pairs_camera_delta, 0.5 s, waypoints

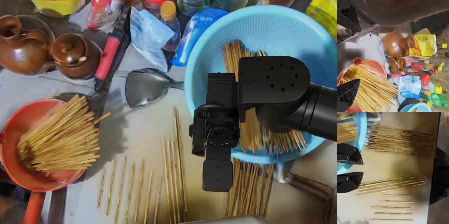R 83 86 973, -1 40 92, -100 -6 1, 14. L -405 59 895, 38 -54 75, 88 45 -12, 92. Camera 1093, 0 -24 -97

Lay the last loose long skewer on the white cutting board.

R: position x=+43 y=-76 z=+16 rotation rx=-5.7 ry=+1.2 rz=+7.0 grip=-1
